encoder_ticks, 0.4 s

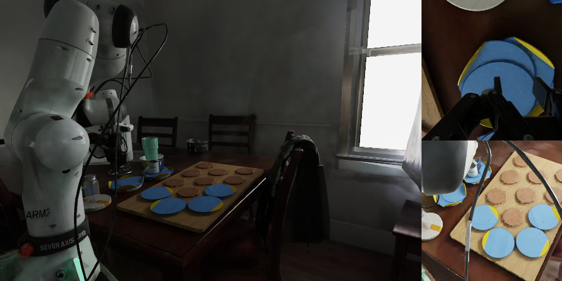R joints 4 22 47 -129 -29 142 68, 337 428 89, 3 0 -100, -10 99 0, 44. Camera -123 -622 437, 69 69 -21, 70 -71 -4
2095,2295,2588,586,1719,3665,2816,44

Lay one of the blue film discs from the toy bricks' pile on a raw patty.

1978,2382,2642,682,1675,3579,2276,43
